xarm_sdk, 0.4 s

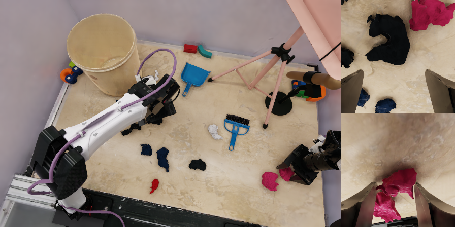R 249 -419 18, -4 1 -100, -63 -78 1, 52. L 362 111 66, 29 14 -95, 50 -86 3, 88. Camera 147 10 755, 32 6 -94, 19 -98 0
right.set_servo_cartesian([248.7, -419.1, 18.4, 179.3, 2.2, -38.8])
right.set_gripper_position(494)
left.set_servo_cartesian([361.8, 110.9, 66.2, 178.4, -18.9, 30.9])
left.set_gripper_position(831)

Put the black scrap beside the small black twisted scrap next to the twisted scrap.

right.set_servo_cartesian([254.1, -421.9, 22.4, 179.9, 0.5, -38.3])
right.set_gripper_position(767)
left.set_servo_cartesian([363.7, 126.5, 64.1, 181.1, -19.1, 28.8])
left.set_gripper_position(844)
